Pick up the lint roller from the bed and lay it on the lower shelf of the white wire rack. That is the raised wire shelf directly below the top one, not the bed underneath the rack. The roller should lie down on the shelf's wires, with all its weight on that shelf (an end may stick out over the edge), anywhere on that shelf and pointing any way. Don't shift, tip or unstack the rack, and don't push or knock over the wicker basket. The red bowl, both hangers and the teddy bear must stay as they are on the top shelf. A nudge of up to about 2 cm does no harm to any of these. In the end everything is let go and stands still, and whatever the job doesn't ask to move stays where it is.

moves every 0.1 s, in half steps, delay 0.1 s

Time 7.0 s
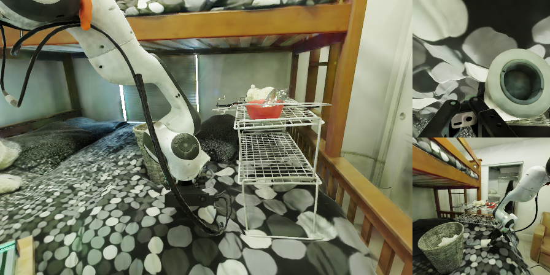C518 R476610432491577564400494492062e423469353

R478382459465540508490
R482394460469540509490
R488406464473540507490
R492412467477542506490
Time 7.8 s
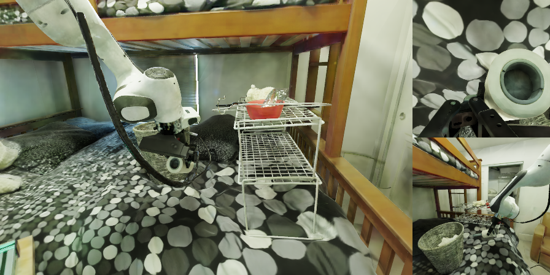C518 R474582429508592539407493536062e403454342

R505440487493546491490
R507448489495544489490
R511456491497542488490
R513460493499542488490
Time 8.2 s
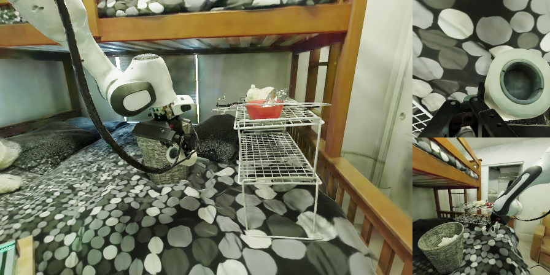C518 R476576429519593532415499553062e400452339

R515464496502542486490
R516466498502542486490
R520468500503542486490
R528468505504544484490
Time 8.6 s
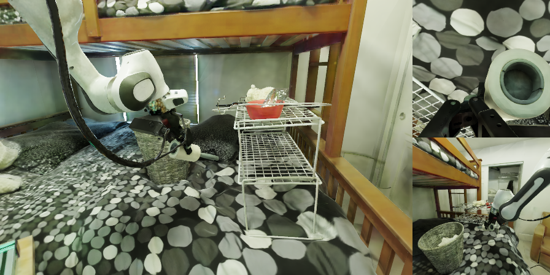C518 R478572430532591526427505569062e399451338

R539470508504550482490
R547474509502554480490
R561484515503558476490
R570494520505562472490
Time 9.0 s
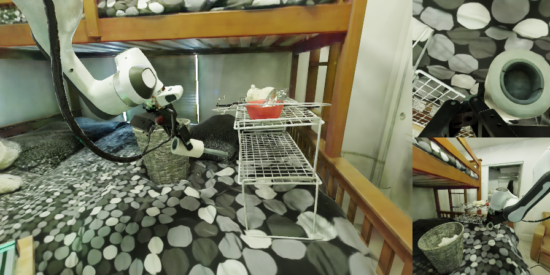C518 R481569432544588520445508583062e399451339

R582506527508564467490
R589516532510566463490
R599526537512568459490
R604532539515568455490
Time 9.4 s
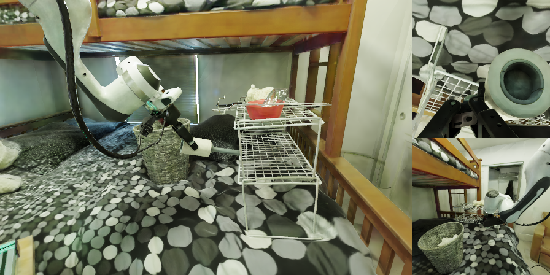C518 R489570435559581508475508596062e399455348

R600532539513560455490
R596530539511554457490
R583520531508542463490
R572510526506532466490
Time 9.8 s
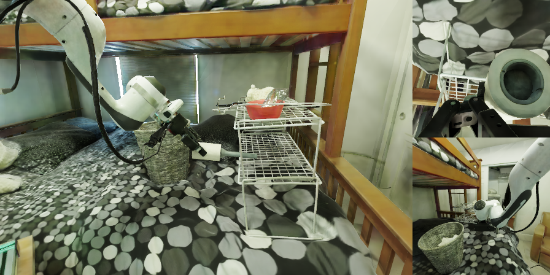C518 R499577440571570493506504600062e398465364

R553498514503522476490
R540490506502514482490
R528484499501510488490
R523482492501508490490
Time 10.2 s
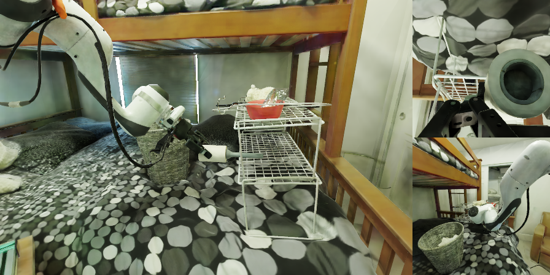C518 R504580443576564488515501599062e398472372

R519482490499506492490
R517484490499506492490
R515486494499504494490
R510492497
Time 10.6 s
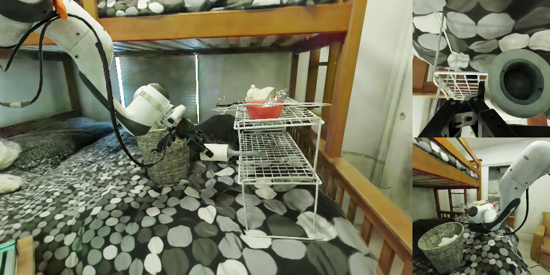C518 R506578442577562486518500598062e398472372

R506496499
hold
hold
hold
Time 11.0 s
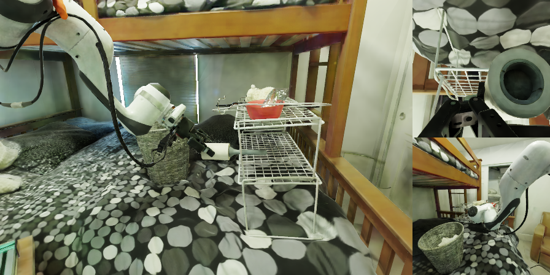C518 R507578442578561486518500598062e398472372

hold
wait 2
R521498494
R542498486
R577500478500498498490
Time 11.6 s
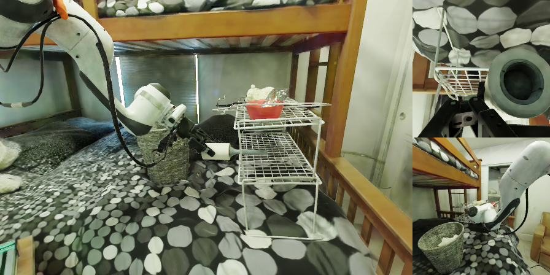C518 R508577442578560485518500598062e399473373

R605502473
R623508475500496500490
R631512478498494500490
R620516487498492500490
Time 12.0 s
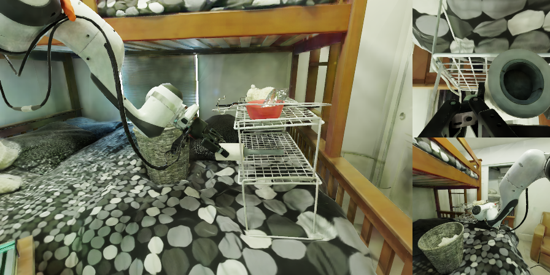C518 R524576435580558483521499598062e405476373

R607518496498492502490
R584522505500492502490
R567524509500492504490
R541528514502494504490
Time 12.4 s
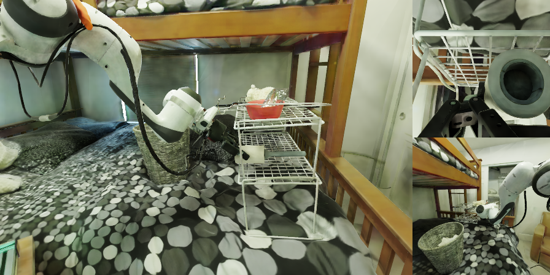C518 R538577432581557484520500598062e411481375

R520530516501494506490
R508528517501496506490
R502524514503496508490
R501518512503496508490
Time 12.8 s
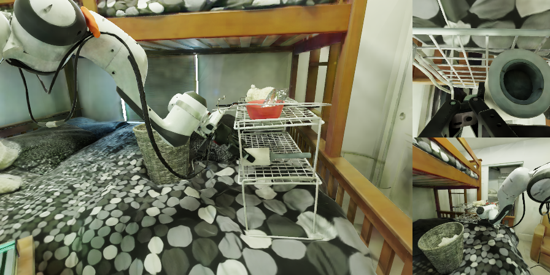C518 R541580433582556484519501598062e414484376

R501514510503496508490
R501512508503496508490
R501512508503496508490
R499512508503496508490
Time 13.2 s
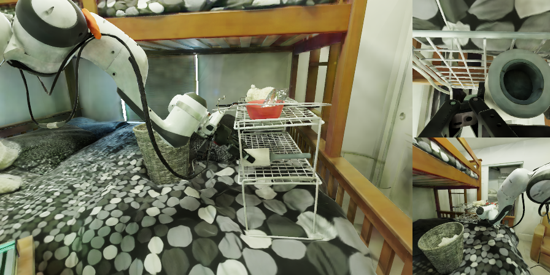C518 R542581433581556484518501598062e414485377

R501512506503498508490
R500508504
R500504502
R498504502
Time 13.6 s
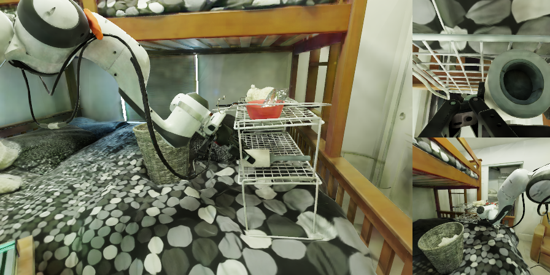C518 R542582434580558486518500598062e415485376

R496504500
R496504500
R496504500
R496504500
R496504500
R496504500
R496504500
R496504500
R496504500500500500526
R496502500500500500526
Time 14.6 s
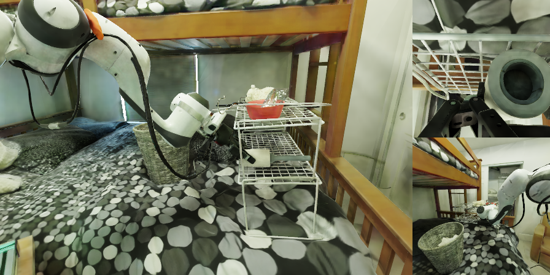C518 R542582434580559486517500598062e415485376

R494502499500500500526
R496498498500500500519
R489492495500500498510
R476490495
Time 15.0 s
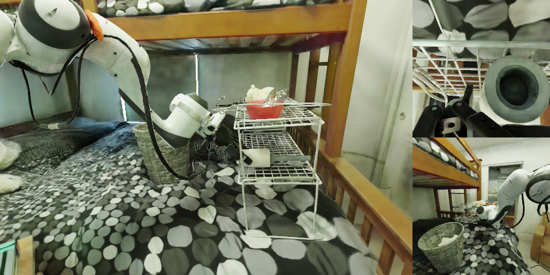C518 R541583435579559486517500599087e415485376

R448486500
R421478502
R393464503
R376450497499504494500
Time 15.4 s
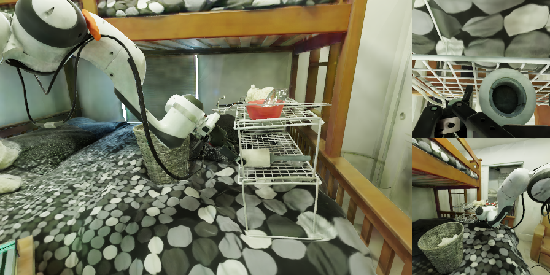C518 R534584438578561488515500599088e412484377

R385444488499506494500
R399444481499506494500
R439452471499506494500
R474462465499506494500
